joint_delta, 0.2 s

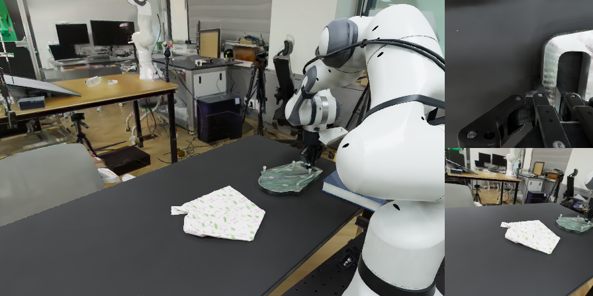R joints -43 50 0 -91 -3 141 -40, 509 -470 14, -3 -4 -100, 0 100 -4, 16. Camera -120 472 580, 72 -56 -41, -61 -79 0

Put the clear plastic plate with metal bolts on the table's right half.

R483506518527516473481485
